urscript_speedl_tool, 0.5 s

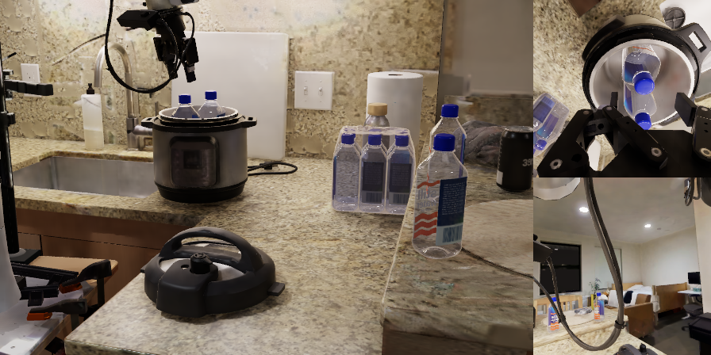R -202 197 1550, 17 98 13, -66 2 75, 70. Camera 377, 0 28 96, 100 0 0

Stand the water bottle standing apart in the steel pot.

speedl(in_tool([0.024, -0.008, -0.056, 0.00, -0.01, 0.00]), a=5)
rq_move(1)
